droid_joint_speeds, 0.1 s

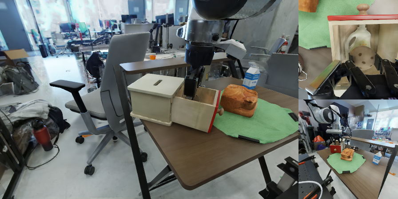R joints 21 36 -4 -111 7 151 -31, 601 190 71, 4 4 -100, -68 74 0, 46. Camera 265 454 281, 84 -31 -46, -36 -93 -2

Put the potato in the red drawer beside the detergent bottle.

[0.00, -0.01, 0.01, -0.01, 0.00, 0.00, -0.01, 0.28]
